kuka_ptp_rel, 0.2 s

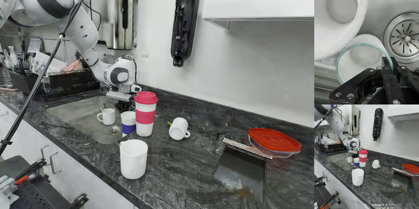R joints 27 45 -17 -98 19 139 -15, 650 130 86, -2 -1 -100, -23 97 0, 6. Camera 11 -474 520, 80 48 -36, 54 -84 8

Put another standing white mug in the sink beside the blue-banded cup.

PTP_REL {A1 -0.41, A2 1.18, A3 0.50, A4 0.67, A5 0.20, A6 0.40, A7 -0.03}
GRIP(0.4)
